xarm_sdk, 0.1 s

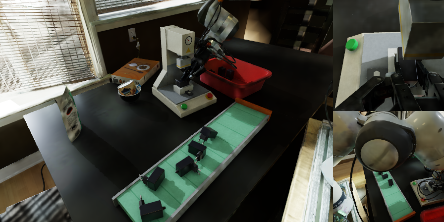R 641 -219 110, 25 69 -68, 94 -35 -1, 27. Camera 191 502 535, 51 -63 -59, -80 -60 -4
arm.set_servo_cartesian([641.5, -219.4, 109.5, -179.1, -47.0, 68.9])
arm.set_gripper_position(262)

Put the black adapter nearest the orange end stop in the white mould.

arm.set_servo_cartesian([640.9, -218.5, 110.3, -179.1, -47.0, 68.9])
arm.set_gripper_position(452)
